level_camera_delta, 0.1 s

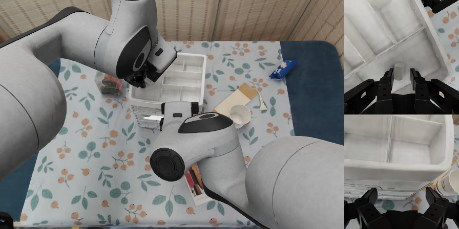R 39 721 291, 17 78 60, 98 -16 -7, 83. L -88 650 390, -3 100 3, -60 1 -80, 29. Camera 858, -1 92 39, 100 1 0

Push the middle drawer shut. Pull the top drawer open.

R502500498500500500497 L507527494496502497500
